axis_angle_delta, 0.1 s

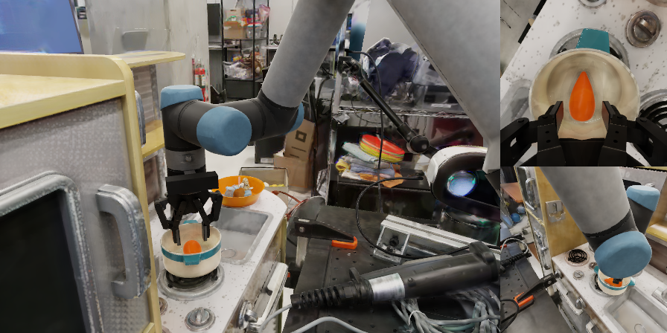R 583 -161 79, -1 0 -100, 77 64 -1, 46. Camera 224 410 483, 35 -87 -36, -93 -37 0

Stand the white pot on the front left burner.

position: -2.2 -0.7 3.2; rotation: -0.09 -0.14 -0.99 2.8; gripper: 2.6
